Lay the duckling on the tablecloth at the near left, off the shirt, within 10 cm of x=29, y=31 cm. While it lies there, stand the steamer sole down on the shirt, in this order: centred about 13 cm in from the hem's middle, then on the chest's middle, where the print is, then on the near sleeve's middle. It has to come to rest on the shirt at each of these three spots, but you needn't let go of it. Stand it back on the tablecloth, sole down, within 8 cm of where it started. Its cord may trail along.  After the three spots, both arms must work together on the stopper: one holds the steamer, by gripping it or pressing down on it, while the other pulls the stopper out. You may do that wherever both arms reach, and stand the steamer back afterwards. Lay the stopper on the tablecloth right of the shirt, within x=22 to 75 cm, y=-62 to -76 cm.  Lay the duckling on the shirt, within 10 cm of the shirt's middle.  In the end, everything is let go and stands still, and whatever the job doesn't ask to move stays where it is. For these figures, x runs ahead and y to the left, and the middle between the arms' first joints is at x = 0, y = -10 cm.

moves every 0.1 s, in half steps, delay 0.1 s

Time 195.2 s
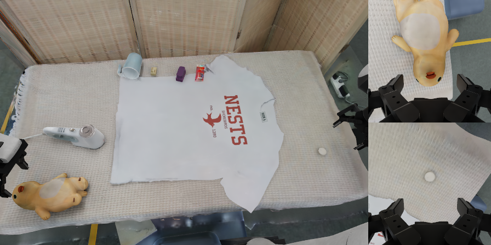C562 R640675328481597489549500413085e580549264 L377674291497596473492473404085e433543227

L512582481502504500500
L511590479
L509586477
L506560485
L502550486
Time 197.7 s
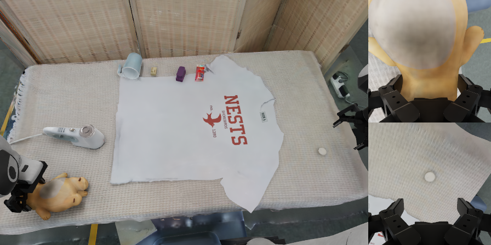C562 R640675328481597489549500413085e580549264 L378699284497596474491474404085e426547244

L502496500
L502496500
L502496500
L500496500
L500496500
hold
L500496500
hold
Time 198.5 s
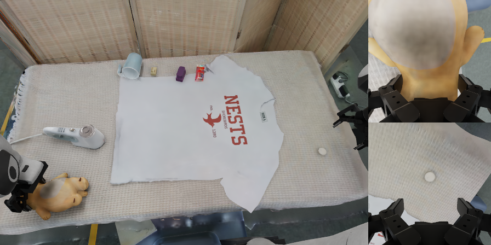C562 R640675328481597489549500413085e580549264 L378699284497596474490474404085e426547244

L500496500
L500496500
hold
L500496500
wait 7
L502500500500500500460
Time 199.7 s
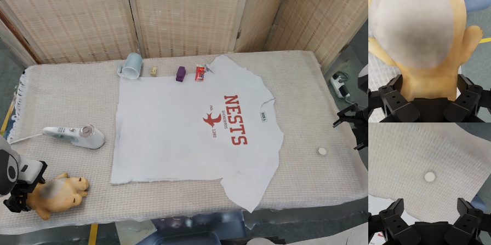C562 R640675328481597489549500413085e580549264 L378699284497596474490474404085e426547243

L502500500500500500460
L502500500500500500460
L502504500500500500460
L502504498500500500460
L502504498500500500460
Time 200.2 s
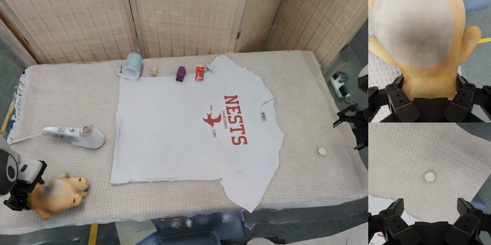C562 R640675328481597489549500413085e580549264 L378698284497597474490474404072e427547243

L502504498
L502504500
L502504500
L502504500
L500504500
L500504500
L500504500
L500504500
L500504500
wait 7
L498484502
L498464502
L506430503
L511396505
L539378515
L563368526
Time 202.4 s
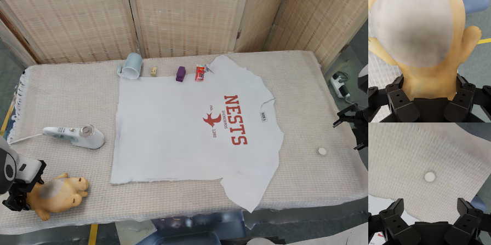C562 R640675328481597489549500413085e580549264 L380692284498596473490473404072e429546237

L583394530
L597424528
L604452522
L581470512
L581476514500494498490
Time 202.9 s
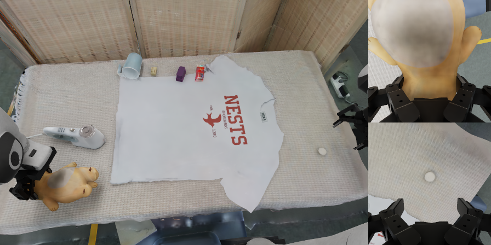C562 R640675328481597489549500413085e580549264 L395682290495596474488473404072e435543226

L582476518500492496490
L594474523500492496490
L579472517500492496490
L582470520500492498490
L586470522500492498490
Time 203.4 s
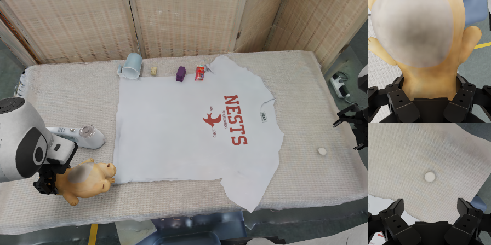C562 R640675328481597489549500413085e580549264 L407682294495596474488473404072e437543226

L595470527502492498490
L578470521502494496490
L578470525500494496490
L579470531500494496490
L588470539500492498490
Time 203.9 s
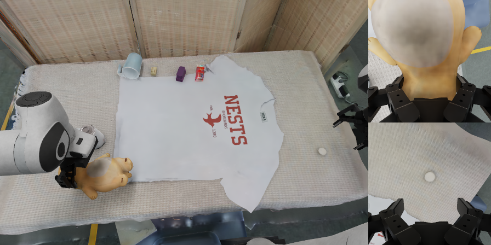C562 R640675328481597489549500413085e580549264 L421682299495597474488474404072e439543227

L572470535498492498490
L573474543498494498490
L575476547496494498490
L584480556496492498490
L571484547494492497490
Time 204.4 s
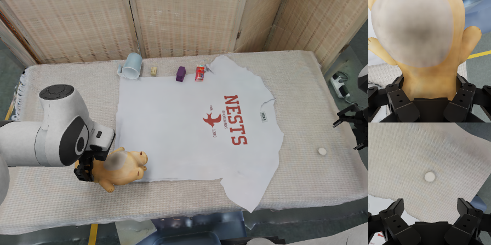C562 R640675328481597489549500413085e580549264 L434681304495597477488476404072e441543228

L575486551494494497490
L576488553494494497490
L585486560494494497490
L571486551494492497490
L574486555492492497490
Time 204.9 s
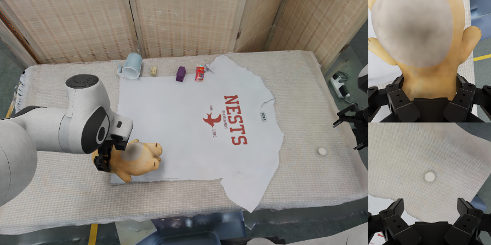C562 R640675328481597489549500413085e580549264 L446681312495597477488477404072e443544234

L578486558492492497490
L585484564494494497490
L572484555494494497490
L576484555494494497490
L578484558492492497490
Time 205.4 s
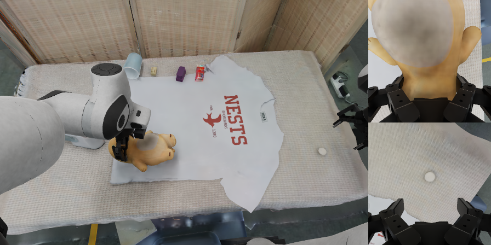C562 R640675328481597489549500413085e580549264 L457682320495597477488477404072e445546243

L585484564494492497490
L572482555494494497490
L576484557494494497490
L580484560492494497490
L587482567492492497490
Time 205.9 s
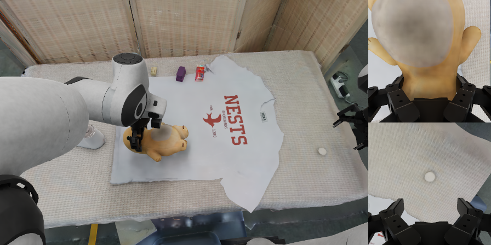C562 R640675328481597489549500413085e580549264 L469682330495597477488476404072e448549252

L574480555492492497490
L578482558494494497490
L580482560494494497490
L587480565494494497490
L572478553494494497490
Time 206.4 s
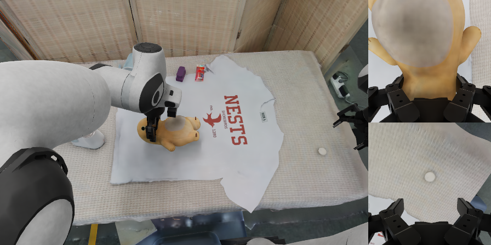C562 R640675328481597489549500413085e580549264 L481683339495597477488476404072e452553261

L576484557494494497490
L578488560494494497490
L581490564494494499490
L578502560494494499490
L572512555494494499490
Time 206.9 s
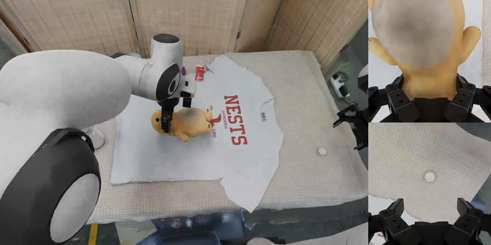C562 R640675328481597489549500413085e580549264 L492684347496597476488476404072e455559268

L557522545494494499490
L544526535494496501490
L529512528496496502490
L521508523
L518502520
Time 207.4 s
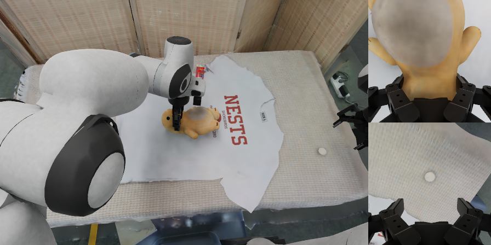C562 R640675328481597489549500413085e580549264 L499693352497597474489474404072e459566277

L516500520
L516494522
L516494522
L516494522
L514496520
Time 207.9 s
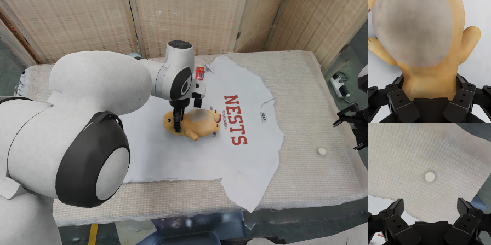C562 R640675328481597489549500413085e580549264 L500697352497596473489473404072e460569279

L514498520
L514502520
L514502520
L514502520
L514502520
L514500520
L514500520
L514500520
L514500520
L514500520
L514500520
L507500511502496502514
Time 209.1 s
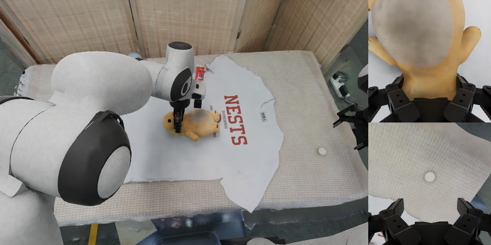C562 R640675328481597489549500413085e580549264 L500698352497596473489473404072e460569280

L500500500502496502513
L500484504502496502513
L501468508502496502509
L502440516
L503418525
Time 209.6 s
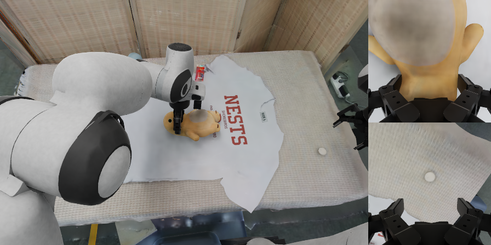C562 R640675328481597489549500413085e580549264 L500699352497596473489473404085e460569279

L504386531
L504364533
L502340536
L502328536
L502342532
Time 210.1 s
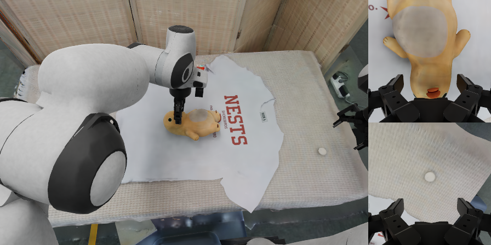C562 R640675328481597489549500413085e580549264 L501684357497597474489474404085e459566277

L503362527
L502404514
L502438504
L500460498
L500468496
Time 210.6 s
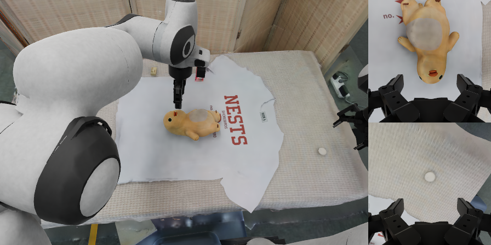C562 R640675328481597489549500413085e580549264 L501668362497597475489475404085e458564274

L500468496
L500468496
L500470498
L502474498
L502482498
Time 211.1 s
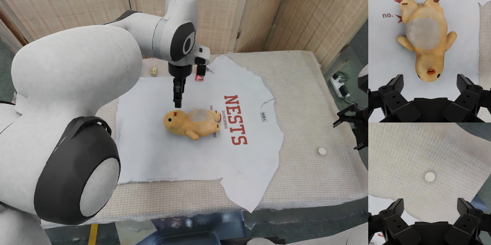C562 R640675328481597489549500413085e580549264 L501666362496596474490474404085e458564274

L502492496
L503498494
L503502494
L503504494
L502504496
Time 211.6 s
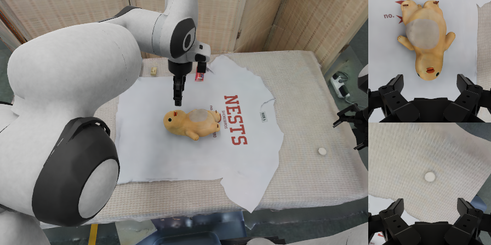C562 R640675328481597489549500413085e580549264 L501664362496596474491474404085e458563274

L500504496
L500504496
L500504496
L500502498
L500502498
hold
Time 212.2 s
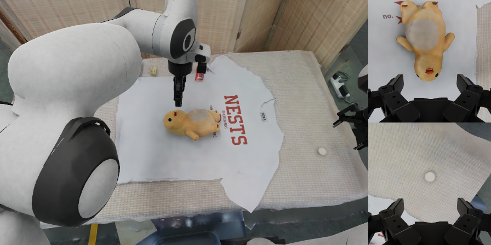C562 R640675328481597489549500413085e580549264 L501664361497596473491473404085e458563274

hold
hold
hold
hold
hold
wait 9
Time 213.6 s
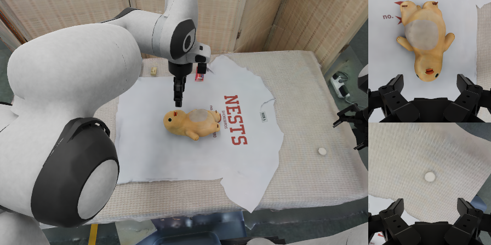C562 R640675328481597489549500413085e580549264 L501664361497596474491474404085e458563273

done
